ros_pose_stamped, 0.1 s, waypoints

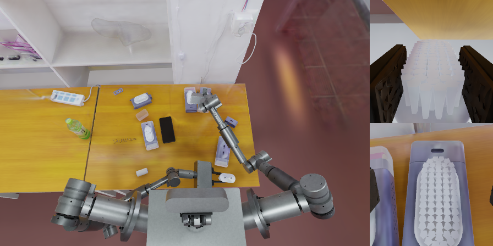R 666 -100 99, 70 -11 -70, -16 -99 0, 78. L 159 -173 53, -5 -93 -38, 100 -5 1, 33. Camera -50 25 1248, 41 0 -91, -2 -100 -1
right_pose: {position: {x: 0.6661, y: -0.0998, z: 0.0993}, orientation: {x: 0.920, y: -0.076, z: 0.383, w: 0.030}}
right_gripper: {position: 0.0778}
left_pose: {position: {x: 0.1585, y: -0.1732, z: 0.0528}, orientation: {x: 0.603, y: 0.569, z: -0.404, w: 0.386}}
left_gripper: {position: 0.0335}

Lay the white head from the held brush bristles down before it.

right_pose: {position: {x: 0.6710, y: -0.1049, z: 0.0793}, orientation: {x: 0.921, y: -0.078, z: 0.381, w: 0.032}}
right_gripper: {position: 0.0780}
left_pose: {position: {x: 0.1526, y: -0.1711, z: 0.0308}, orientation: {x: 0.604, y: 0.567, z: -0.405, w: 0.385}}
left_gripper: {position: 0.0297}
